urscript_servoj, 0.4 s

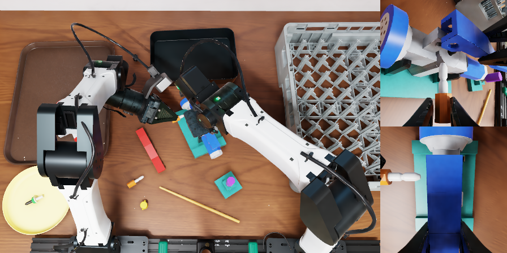R joints 42 108 86 -53 5 16, 320 11 123, 24 11 -96, 43 -90 0, 23. L joints -3 121 81 -64 60 50, 341 93 103, -14 -86 -50, -64 -30 71, 13. Camera 29 38 898, 34 1 -94, 1 -100 0
servoj([0.7368, 1.8805, 1.4990, -0.9307, 0.0797, 0.2747]) # right
rq_move(191) # right
servoj([-0.0455, 2.1118, 1.4113, -1.1127, 1.0506, 0.8775]) # left
rq_move(217) # left

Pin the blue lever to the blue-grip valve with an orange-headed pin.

servoj([0.7278, 1.8823, 1.4971, -0.9346, 0.0776, 0.2671]) # right
rq_move(220) # right
rq_move(255) # left
